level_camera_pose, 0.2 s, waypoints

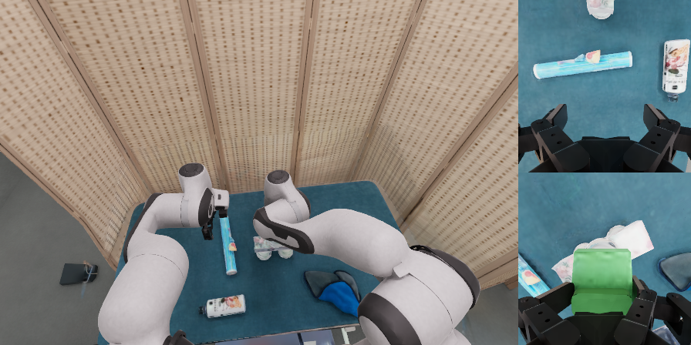R 41 906 496, 0 100 0, 92 0 -39, 62. L -205 836 469, 0 100 0, 8 0 -100, 85. Camera 1141, -2 75 66, 100 3 0
R510727374500600500592500461062 L449709367500600500508500400085

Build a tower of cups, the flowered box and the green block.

R510727374500600500592500461085 L449709367500600501508501400085
